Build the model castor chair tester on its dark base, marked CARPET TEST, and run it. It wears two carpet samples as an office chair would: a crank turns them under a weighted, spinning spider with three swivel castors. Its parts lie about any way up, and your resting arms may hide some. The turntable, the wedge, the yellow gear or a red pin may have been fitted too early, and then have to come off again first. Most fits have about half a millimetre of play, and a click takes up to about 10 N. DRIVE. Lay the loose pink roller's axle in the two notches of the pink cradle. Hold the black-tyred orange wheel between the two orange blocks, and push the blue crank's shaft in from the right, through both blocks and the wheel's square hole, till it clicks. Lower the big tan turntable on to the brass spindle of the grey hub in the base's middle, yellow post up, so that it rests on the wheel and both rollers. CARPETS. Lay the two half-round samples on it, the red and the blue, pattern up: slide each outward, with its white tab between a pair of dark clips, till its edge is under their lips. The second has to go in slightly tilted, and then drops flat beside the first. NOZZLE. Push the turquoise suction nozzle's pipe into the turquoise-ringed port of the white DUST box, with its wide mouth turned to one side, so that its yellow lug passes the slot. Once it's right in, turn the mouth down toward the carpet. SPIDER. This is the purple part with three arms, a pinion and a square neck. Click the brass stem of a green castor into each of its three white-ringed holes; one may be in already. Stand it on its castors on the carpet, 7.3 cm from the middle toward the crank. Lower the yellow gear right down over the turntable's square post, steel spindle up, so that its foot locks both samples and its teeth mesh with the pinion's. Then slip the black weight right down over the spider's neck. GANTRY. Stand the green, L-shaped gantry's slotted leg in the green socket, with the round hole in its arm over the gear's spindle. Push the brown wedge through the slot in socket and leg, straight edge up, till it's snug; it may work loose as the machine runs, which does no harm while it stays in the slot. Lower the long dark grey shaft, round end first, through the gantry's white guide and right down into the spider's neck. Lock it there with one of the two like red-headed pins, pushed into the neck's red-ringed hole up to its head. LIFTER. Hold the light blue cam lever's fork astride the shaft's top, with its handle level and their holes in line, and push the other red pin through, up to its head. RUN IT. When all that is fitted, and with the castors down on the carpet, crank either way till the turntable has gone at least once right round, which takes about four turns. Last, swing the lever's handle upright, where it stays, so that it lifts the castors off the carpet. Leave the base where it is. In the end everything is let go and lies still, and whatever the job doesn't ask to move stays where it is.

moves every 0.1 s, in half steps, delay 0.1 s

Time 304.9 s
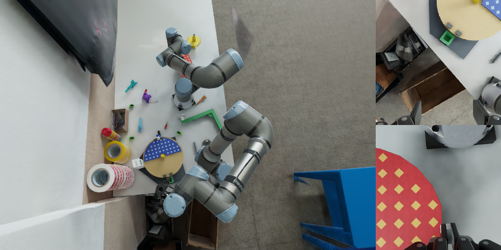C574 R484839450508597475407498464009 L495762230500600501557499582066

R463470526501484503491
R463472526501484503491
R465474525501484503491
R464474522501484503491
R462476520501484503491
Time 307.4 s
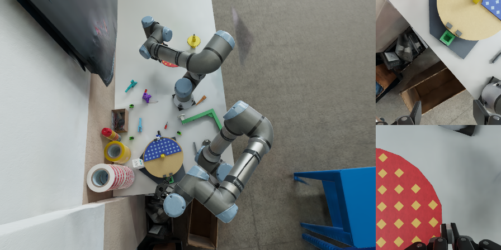C574 R453820457512597480430494429009 L495762230500600501557499582066

R457476482501484503491
R459476483501486503491
R462478480499486502491
R464478476499486502491
R464480474499486502491
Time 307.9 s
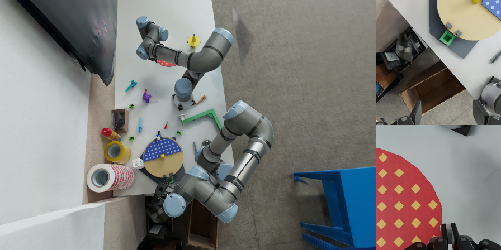C574 R447817454512597481436493424009 L495762230500600501557499582066

R465480472499484502491
R465480470501484503491
R465478470501484503491
R466478468501484503491
R467478471501486503491
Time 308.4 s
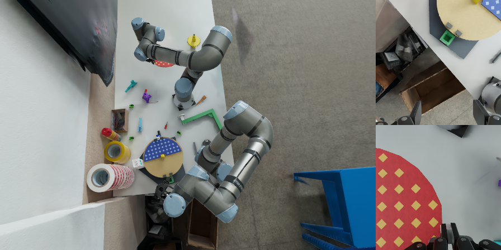C574 R442815449513597482442493419009 L495762230500600501557499582066

R468480467501486503491
R471480466501488503491
R472482462500488500491
R475482461500488500491
R475482461500488500491
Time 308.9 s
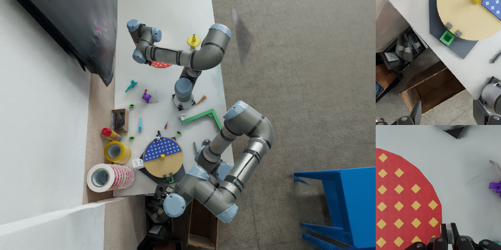C574 R438812444514598483448493415009 L495762230500600501557499582066

R475482461501486503491
R475482461501486503491
R477482461501488503491
R479484460501488503491
R480484458499488502491
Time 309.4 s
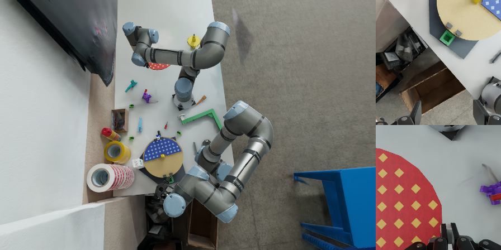C574 R434810438515598484454493412009 L495762230500600501557499582066

R482486457500488500491
R483486455500488500491
R483486455502488501491
R483486455502490501491
R483486455501490503491
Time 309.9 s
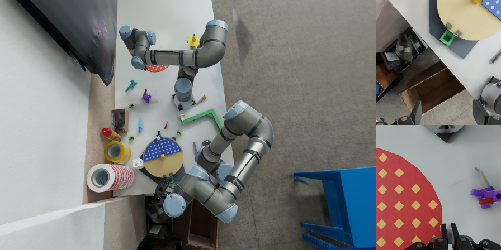C574 R431808432516598485460493409009 L495762230500600501557499582066

R485486455501490503491
R487486456499490502491
R489488455499490502491
R490488453500490500491
R492488453500490500491
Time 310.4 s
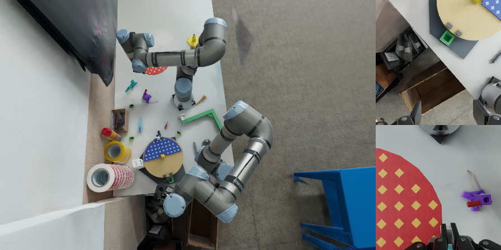C574 R429807426516598486464493407009 L495762230500600501557499582066

R492488451502490501491
R492488451502490501491
R492488451501490503491
R492490453501490503491
R494490454499490502491
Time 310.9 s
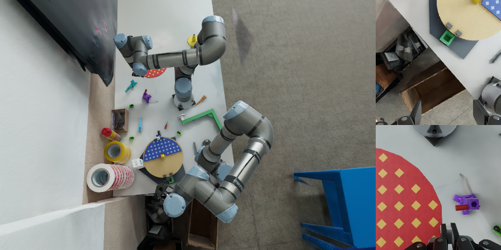C574 R428805418517598488469493405009 L495762230500600501557499582066

R496492453500490500491
R498492453500492500491
R499494451500492500491
R499492451500492500491
R499494451502492501491
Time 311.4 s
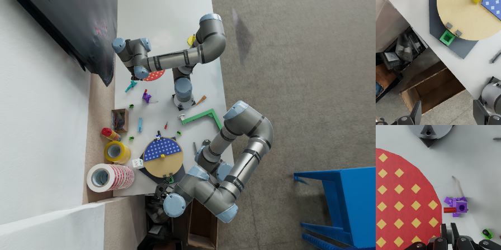C574 R427804411517598489474493404009 L495762230500600501557499582066

R499494451502492501491
R499494451502492501491
R500494452500492500491
R502494453500492500491
R502494453500492500491
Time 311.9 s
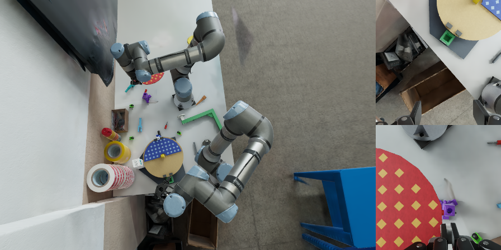C574 R427804403517598490478494403009 L495762230500600501557499582066

R502496453500492500491
R505496451502492501491
R505496451502492501491
R505496451502492501491
R504496453500492500491
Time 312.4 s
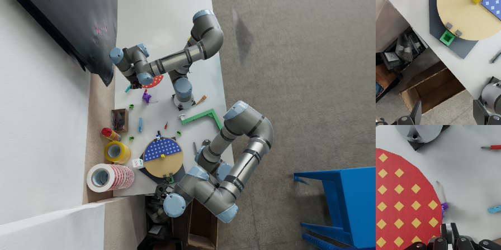C574 R427803396518598491482494402009 L495762230500600501557499582066

R504496453500492500491
R504496453500494500491
R507496452500494500491
R507496452500494500491
R507496452500494500491
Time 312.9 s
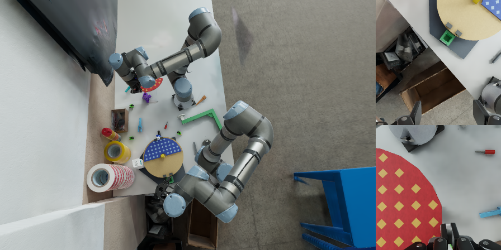C574 R428803389519598492486494401009 L495762230500600501557499582066

R507496452502494501491
R507496452502492501491
R507496452502492501491
R507496452499494502491
R507496452499494502491
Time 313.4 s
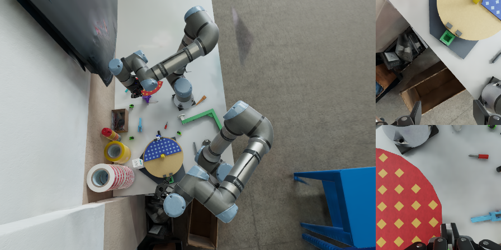C574 R429803382519598493490495401009 L495762230500600501557499582066

R507496452499494502491
R507498452500494500491
R509498452500494500491
R509498450500494500491
R509498450500494500491
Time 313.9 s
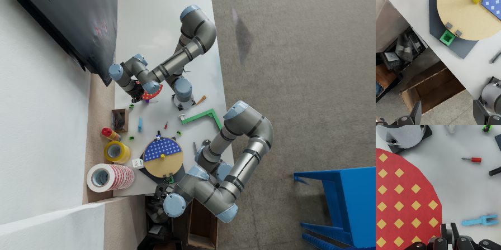C574 R430802375519598494493495400009 L495762230500600501557499582066

R509498452500494500491
R509498452
R509498452502494501491
R509498450
R509498450502494501491
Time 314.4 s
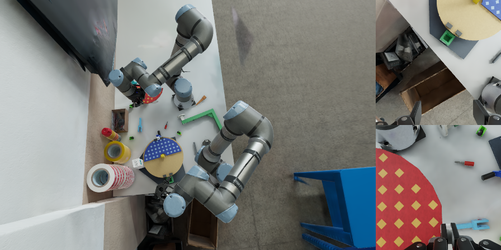C574 R431803367520598495496496400009 L495762230500600501557499582066

R511498451
R511498451500494500491
R511498451
R511498453500494500491
R511498453
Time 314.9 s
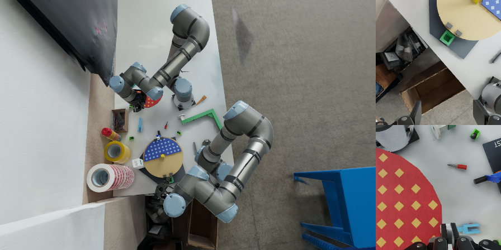C574 R433803360520598496499496400009 L495762230500600501557499582066

R511498453500494500492
R513498452
R513498452500494500492
R513500452
R513500452502494501492
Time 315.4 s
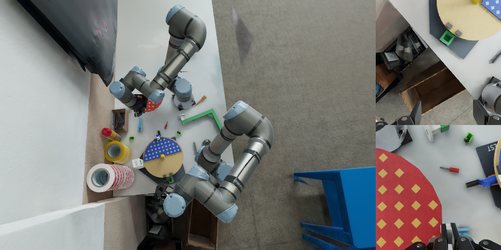C574 R435803353520598497501497400009 L495762230500600501557499582066

R513500452
R513500452
R513500452500496500492
R513500452500496500492
R513500452500494500492
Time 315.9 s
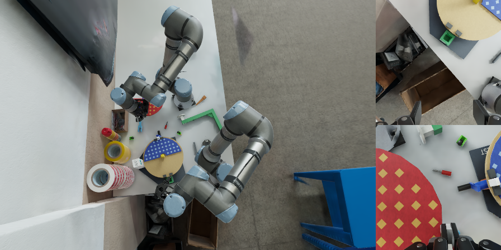C574 R437803346520598498504498400009 L495762230500600501557499582066

R515500452
R515500452
R515500452500496500492
R515500452500496500492
R515500452500494500492
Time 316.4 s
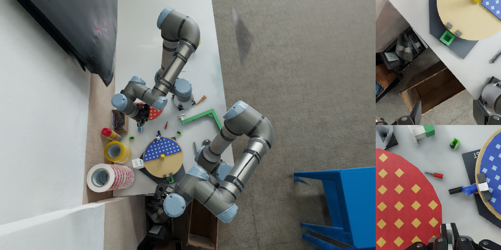C574 R439804339521598499506498400009 L495762230500600501557499582066

R515500452
R515500452
R515500452500496500492
R515500452
R517500453502496501492
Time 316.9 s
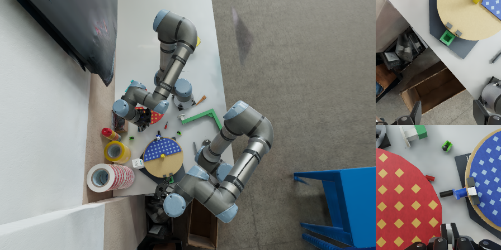C574 R441804333521598500509498400009 L495762230500600501557499582066

R517500453
R517500453502496501492
R516502455500496500492
R514502454500496500492
R516502455500496500492
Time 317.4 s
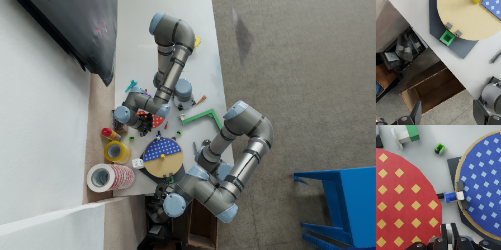C574 R444805325521598501511499401009 L495762230500600501557499582066

R517502453500496500492
R517502453500496500492
R517502451501496498492
R517502451501496498492
R517502451
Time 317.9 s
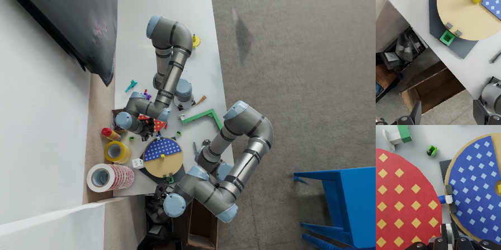C574 R446805319521598502513499401009 L495762230500600501557499582066

R519502453500496500492
R518502455
R518502455502496501492
R519502453
R519502453502496501492
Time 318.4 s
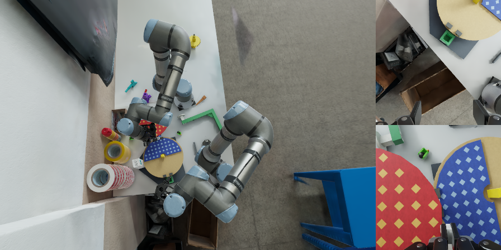C574 R449806312522598503514500401009 L495762230500600501557499582066

R519502453
R519502453500496500491
R519502453
R516502455500496500491
R519502453
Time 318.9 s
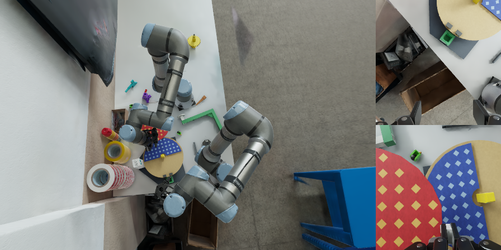C574 R452807306522598504516501401009 L495762230500600501557499582066

R519504453501496498491
R519504453
R519504453
R519504453500496500491
R521504454
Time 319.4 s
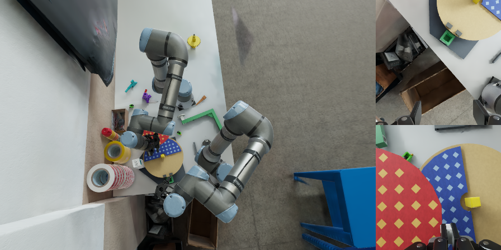C574 R455808298522597505518501402009 L495762230500600501557499582066

R521504454500496500491
R521504454
R521504454503496499491
R521502454
R521504454
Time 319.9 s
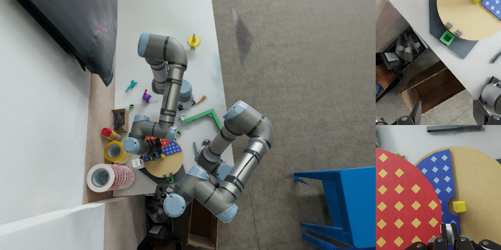C574 R458809292522597506520501402009 L495762230500600501557499582066

R520504456
R520504456500496500491
R521504454
R521504454
R521504454500496500491
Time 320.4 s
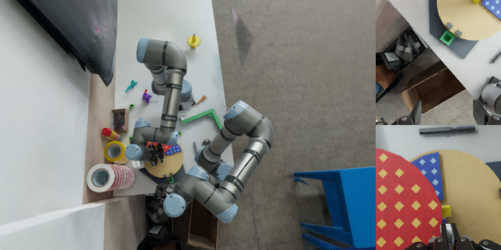C574 R461810285523597507522502402009 L495762230500600501557499582066

R521504454
R521504454
R521504454503498499491
R521504454
R521504454503498499491
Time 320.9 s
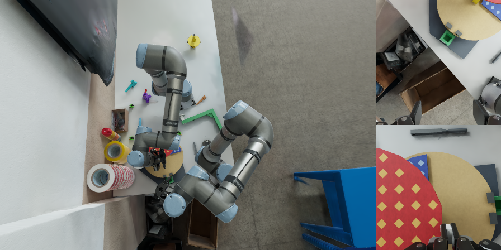C574 R464811278523597508523503403009 L495762230500600501557499582066

R522506457
R523506455501496498491
R522506457
R522506457
R520506456
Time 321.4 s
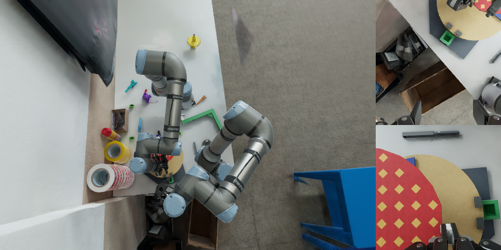C574 R467812272523597509524504403009 L495762230500600501557499582066

R520508456500498500491
R520508456
R522510457502496501491
R523510455
R523510455
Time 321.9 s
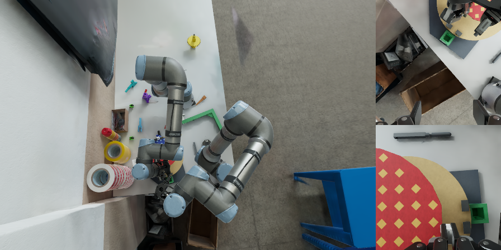C574 R470813266524597510526504403009 L495762230500600501557499582066

R520510458
R518516464501498498491
R514520469
R512524474
R511526478
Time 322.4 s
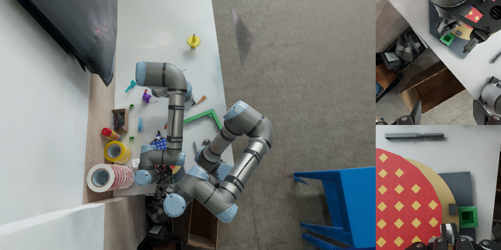C574 R473816260524596511527505404009 L495762230500600501557499582066

R508526482
R507524483
R506520487
R505518491
R504518495
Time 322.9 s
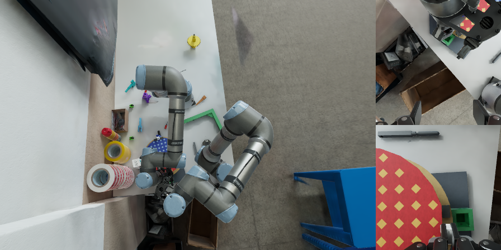C574 R475820257524596511527504404009 L495762230500600501557499582066

R503518497
R501518498
R500516500
R500514500
R500514500
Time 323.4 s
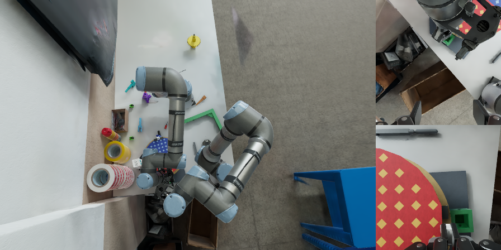C574 R475822256524596511527504404009 L495762230500600501557499582066

R500512500
R500512500
R500510500
R500510500
R500508500
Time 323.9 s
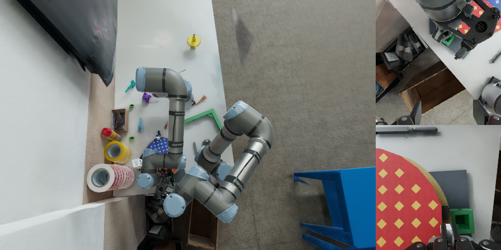C574 R475824256524596511527504404009 L495762230500600501557499582066

R500508500
R500508500
R500508500
R499508502
R499508502
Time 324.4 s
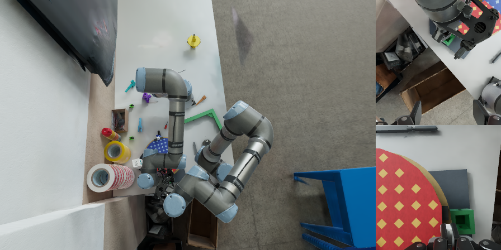C574 R475825256524596511527504404009 L495762230500600501557499582066

R499508502
R500508500
R500506500
hold
hold
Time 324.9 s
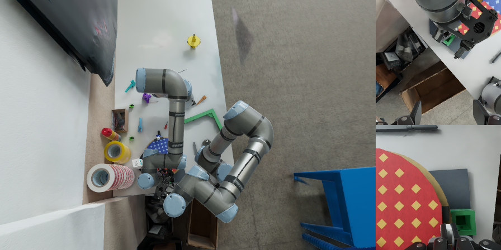C574 R475827256524596511527504404009 L495762230500600501557499582066

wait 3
R501504504502498501491
R500506508
R499508510504496501491
R499510510
R500510508
R499512504
R499514502
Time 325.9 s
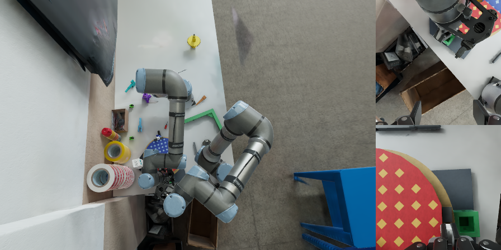C574 R475828258524596513529506404009 L495762230500600501557499582066

R499514502
R500514500
R500512500
R500512500
R500510500
